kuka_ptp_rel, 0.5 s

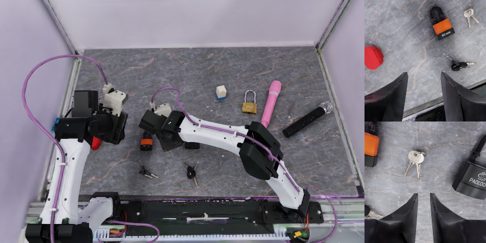R joints 64 127 107 -54 19 41, 236 106 62, 40 11 -91, 33 -94 3, 16. L joints 0 59 61 -60 13 21, 228 276 190, 51 -24 -83, -43 -90 0, 43. Camera -160 37 979, 47 3 -88, 0 -100 -3

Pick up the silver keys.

R: PTP_REL {A1 0.44, A2 -0.06, A3 -0.15, A4 0.29, A5 0.47, A6 0.21}
R: GRIP(15.1)
L: GRIP(41.7)
